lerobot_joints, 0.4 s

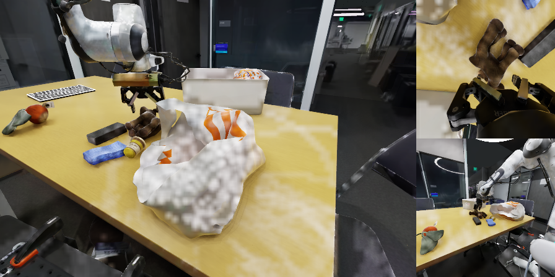R joints -1 28 19 -111 -14 150 -3, 637 213 66, 18 9 -98, -49 87 -1, 83. Camera 52 -302 336, 81 36 -46, 41 -91 1
{"j1.pos": -0.9, "j2.pos": 28.3, "j3.pos": 19.5, "j4.pos": -111.4, "j5.pos": -14.1, "j6.pos": 149.7, "j7.pos": -2.6, "grip.pos": 100}

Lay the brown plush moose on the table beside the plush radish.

{"j1.pos": -3.1, "j2.pos": 28.4, "j3.pos": 21.6, "j4.pos": -111.2, "j5.pos": -13.5, "j6.pos": 149.5, "j7.pos": -5.6, "grip.pos": 100}
